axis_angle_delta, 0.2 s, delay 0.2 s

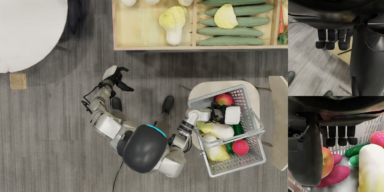R 308 -273 305, 51 15 -85, 43 -90 10, 64, tips -59 67 184, -65 147 190, -53 90 120, -71 98 115, -89 105 108. L 154 192 154, 36 -70 -61, -59 -68 43, 107, tips -27 -42 191, -29 -165 198, -30 -90 129, -51 -94 125, -70 -101 123. Camera 232 105 1731, -7 -2 -100, 54 -84 -2

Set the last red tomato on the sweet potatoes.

right position: 0.3 -0.7 -0.2; rotation: -0.79 -0.62 -0.05 1.6; gripper: 1.9; thumb: 0.0 -0.1 0.0; index: 0.0 0.1 0.0
left rotation: 0.21 -0.63 0.74 0.1
